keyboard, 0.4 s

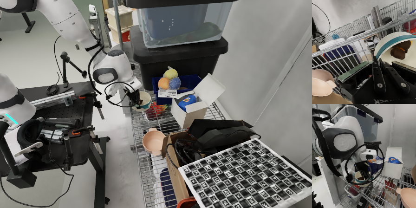R -100 718 680, 23 97 -3, 14 0 99, 5. Camera 776, 0 72 70, 100 0 0

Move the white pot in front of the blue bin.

> a1 f10 w1 x5
